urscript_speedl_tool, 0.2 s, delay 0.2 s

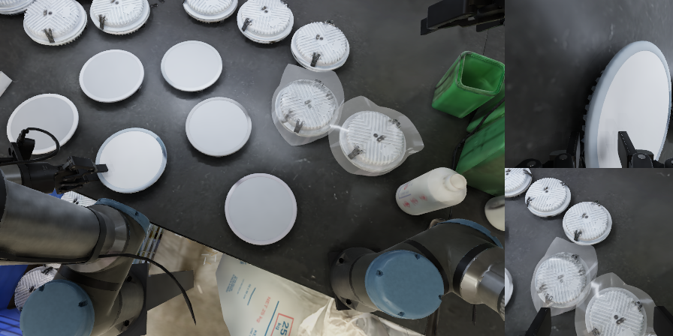R 316 320 344, -7 87 49, 99 2 12, 87. L -380 723 230, 62 71 35, 62 -71 35, 37. Camera 757, 4 95 32, 100 -4 0

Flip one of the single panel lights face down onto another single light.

speedl(in_tool([0.000, 0.000, 0.000, 0.00, 0.00, 0.00]), a=5) # right
rq_move(0) # right
speedl(in_tool([0.000, 0.003, 0.000, 0.00, 0.00, 0.00]), a=5) # left
rq_move(255) # left
